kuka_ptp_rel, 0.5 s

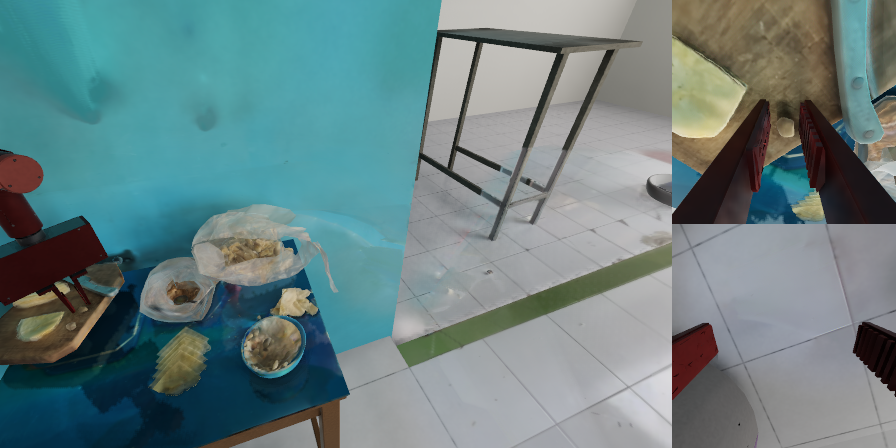R joints 117 -77 -88 -77 18 51 -7, 374 -379 -426, 23 3 -97, 1 -100 -3, 92. L joints -35 52 -12 -59 -82 95 -70, 759 522 75, 0 -1 -100, 76 -65 1, 18. Base. Camera 322 1 567, 82 0 -57, 0 -100 -1

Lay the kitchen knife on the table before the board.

L: PTP_REL {A1 -5.13, A2 2.78, A3 0.10, A4 5.59, A5 -0.60, A6 3.91, A7 -5.58}
L: GRIP(30.8)
SET_base({forward 0.0, left 0.0, turn_left -0.05})
